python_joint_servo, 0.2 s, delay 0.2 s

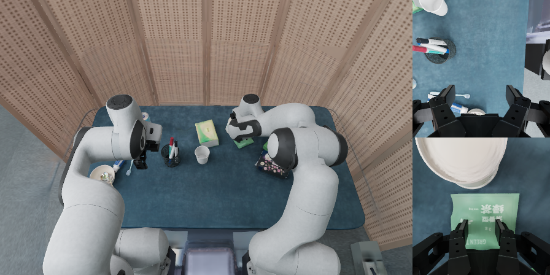R joints -9 37 18 -111 -20 146 -52, 609 -162 20, 0 -1 -100, 48 -88 1, 38. L joints 9 -41 -7 -154 -6 113 50, 328 251 310, 0 -1 -100, -100 0 0, 72. Camera -98 -4 1145, 53 3 -85, 4 -100 -1
right.servo_j([-0.163, 0.652, 0.308, -1.943, -0.344, 2.548, -0.909])
right.gripper.move(0.038)
left.servo_j([0.149, -0.723, -0.127, -2.688, -0.099, 1.968, 0.880])
left.gripper.move(0.072)

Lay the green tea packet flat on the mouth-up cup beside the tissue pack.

right.servo_j([-0.163, 0.649, 0.308, -1.950, -0.345, 2.546, -0.907])
right.gripper.move(0.000)
